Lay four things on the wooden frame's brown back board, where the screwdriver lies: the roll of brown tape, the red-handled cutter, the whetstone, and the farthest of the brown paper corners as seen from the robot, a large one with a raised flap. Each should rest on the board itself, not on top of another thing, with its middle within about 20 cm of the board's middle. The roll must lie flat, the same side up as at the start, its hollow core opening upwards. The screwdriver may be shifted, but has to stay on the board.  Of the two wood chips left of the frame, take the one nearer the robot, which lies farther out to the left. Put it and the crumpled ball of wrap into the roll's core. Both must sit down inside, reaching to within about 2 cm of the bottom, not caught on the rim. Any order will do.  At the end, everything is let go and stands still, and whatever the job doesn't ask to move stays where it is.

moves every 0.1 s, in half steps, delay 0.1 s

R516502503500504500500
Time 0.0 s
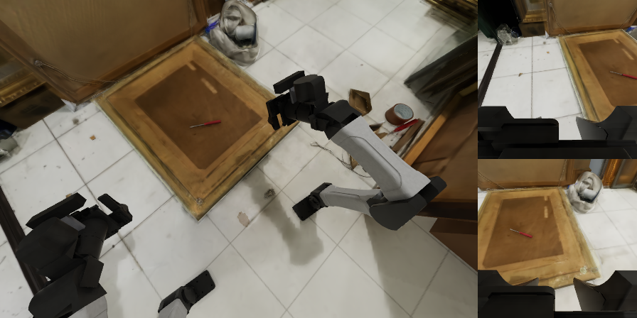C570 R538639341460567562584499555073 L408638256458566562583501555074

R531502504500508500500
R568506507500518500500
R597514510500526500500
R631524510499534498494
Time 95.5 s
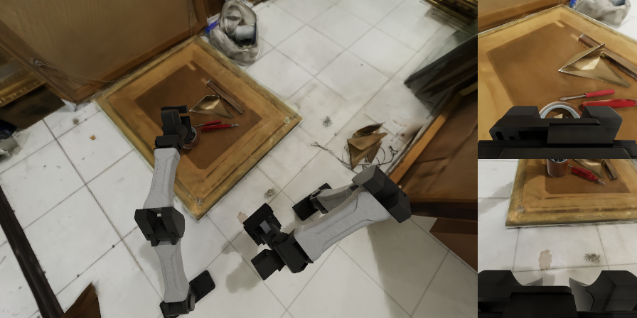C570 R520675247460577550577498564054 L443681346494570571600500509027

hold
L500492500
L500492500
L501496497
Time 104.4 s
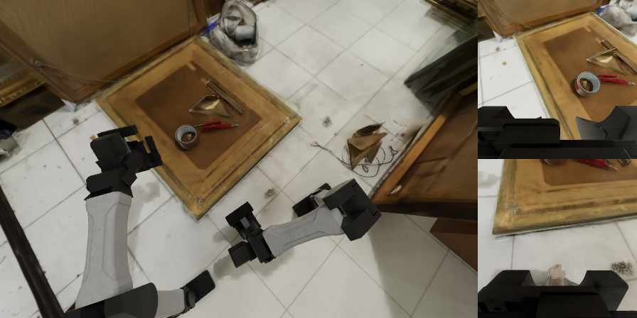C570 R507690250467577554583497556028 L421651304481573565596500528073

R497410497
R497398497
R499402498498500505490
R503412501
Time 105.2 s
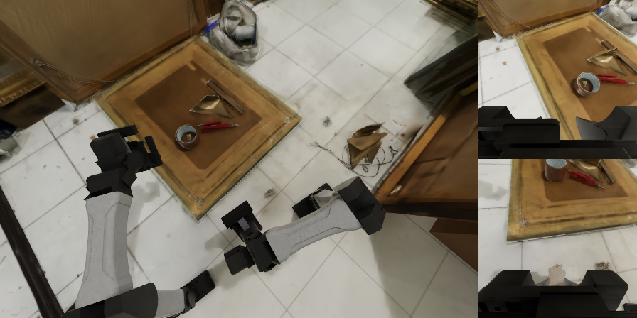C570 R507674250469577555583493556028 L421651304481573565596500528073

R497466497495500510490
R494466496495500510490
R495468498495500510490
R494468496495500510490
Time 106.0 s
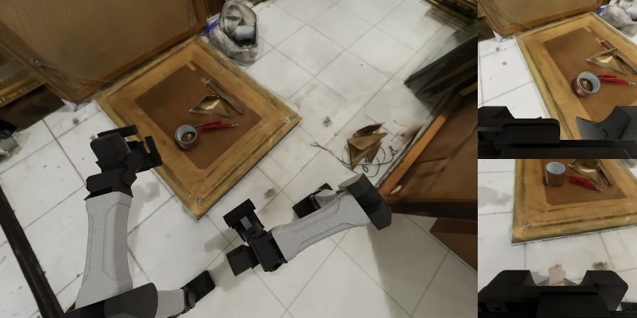C570 R506670250466577553583498556028 L421651304481573565596500528073

R502504499
R503504501
R501504502
R501504502
R501504502
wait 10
R494500513503498501490
R487496528503496501490
R469488560503490503490
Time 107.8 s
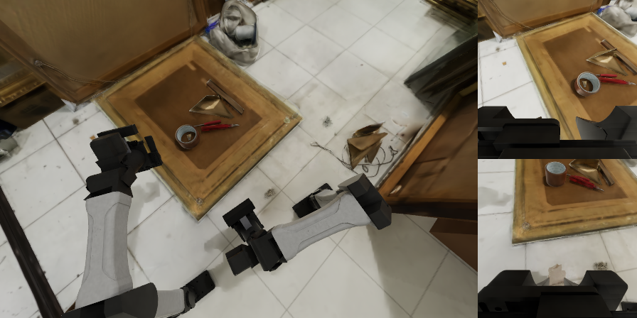C570 R506670251466577554583498556028 L421651304481573565596500528073

R453478583504484505490
R435464608503476508490
R420456620504468511490
R409456631504462511490
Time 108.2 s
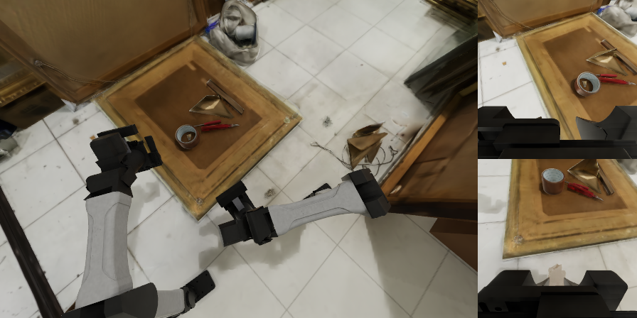C570 R499668269465577553581497558028 L421651304481573565596500528073

R405460632506458511490
R402464629508454510490
R395464627509452512490
R387470628509452512490
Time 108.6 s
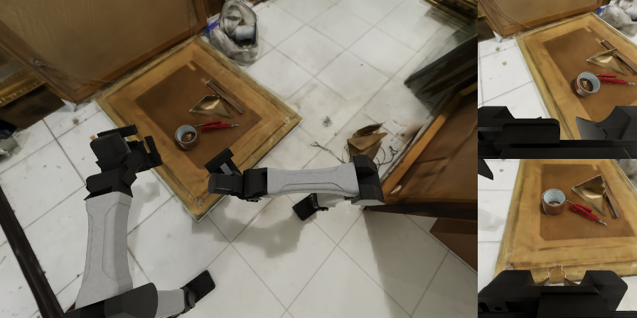C570 R488665294457576549574499568028 L421651304481573565596500528073

R389476629509452512490
R397480622508454510490
R404482611508456510490
R414484593508460510490
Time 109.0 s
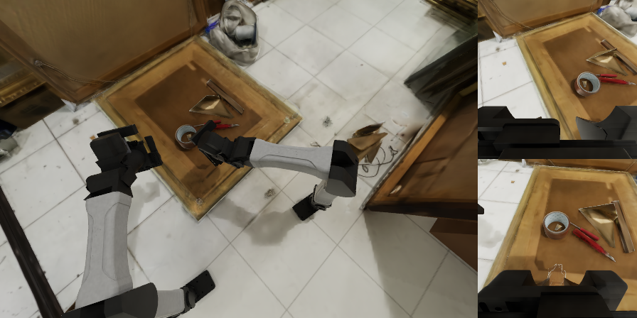C570 R474664317447573542562500578028 L421651304481573565596500528073

R425486580507464508490
R439490562506472506490
R450492550506476504490
R465496532503482503490
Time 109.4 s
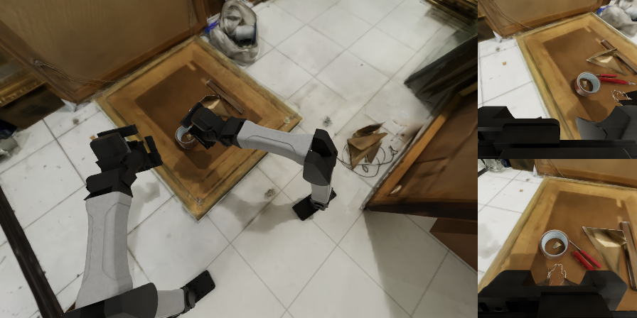C570 R465663331439570537552500585027 L421651304481573565596500528073

R475498520503486501490
R486500507502490499490
R492500501502494499490
R494502500
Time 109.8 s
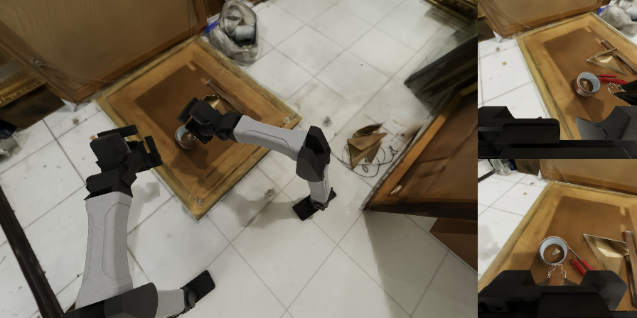C570 R462663333436569534548500588027 L421651304481573565596500528073

R494502500
R496502499
R494502500
R496502499
R496502499
hold
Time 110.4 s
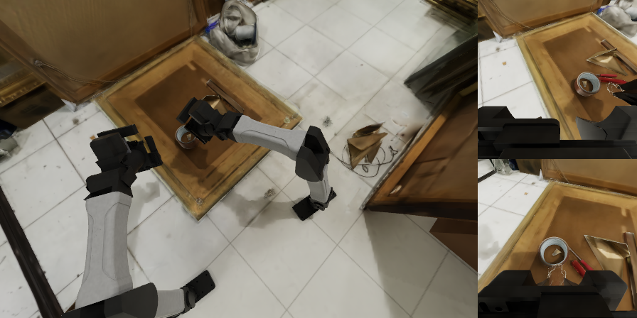C570 R462663333436569534547500588027 L421651304481573565596500528073

hold
hold
hold
R491498503
R477498508
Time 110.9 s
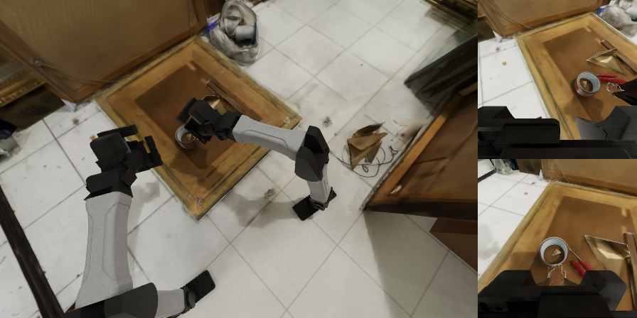C570 R461663333436569534547500588027 L421651304481573565596500528073

R457500517
R448506521
R445518520497498497490
R449530516496498495490
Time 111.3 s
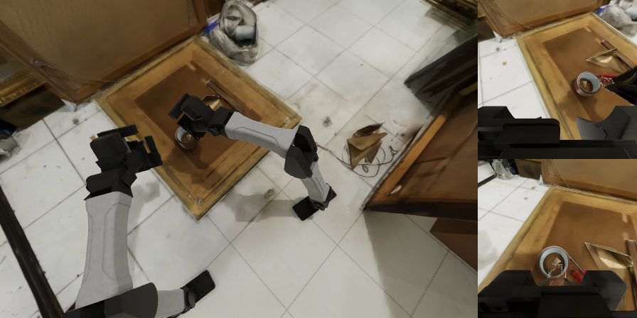C570 R453662338435567535547500588027 L421651304481573565596500528073

R459542510495498493490
R468550505495498493490
R478554499495498493490
R484552497
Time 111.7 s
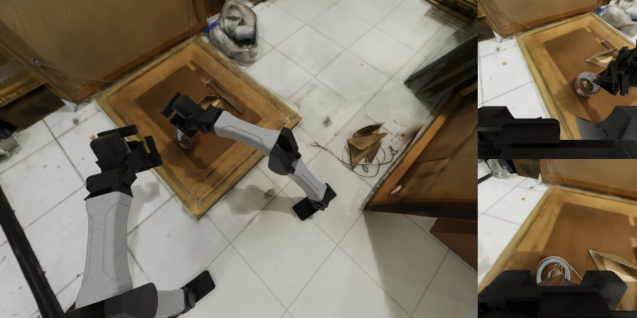C570 R445668342436569534547500588027 L421651304481573565596500528073

R487544494
R489536493
R487524494
R488522496
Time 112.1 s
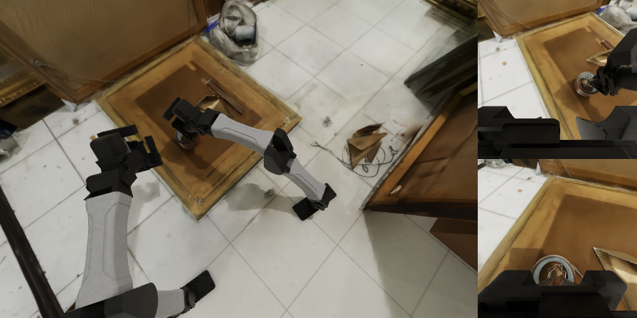C570 R445674342438571533547500588027 L421651304481573565596500528073

R490520495
R492520495
R493520492
R495520493
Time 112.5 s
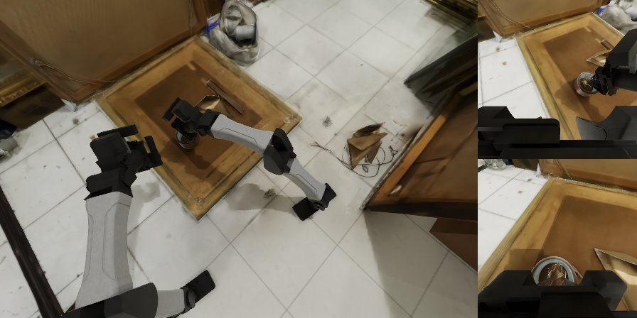C570 R444674342437570534547500588027 L421651304481573565596500528073

R495520491500498500514
R497514492500498500512
R496504495501498502512
R496496499
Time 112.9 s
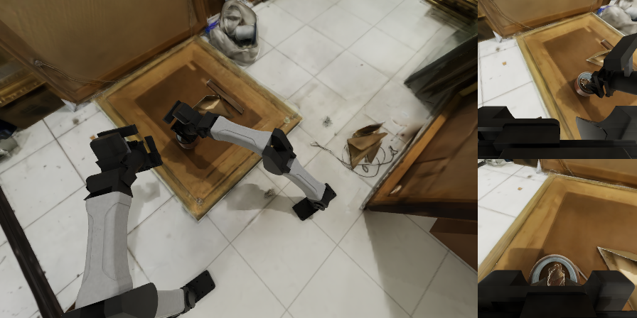C570 R444677341437570533546500589040 L421651304481573565596500528073

R499492503
R501492502
R503494501
R503494501
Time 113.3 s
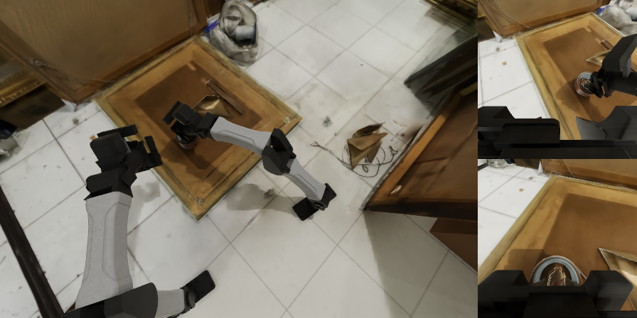C570 R443678341436570533546500589038 L421651304481573565596500528073

R503492501
R503490501
R503490501
R503492501
R503492501
R501490502
R500490500
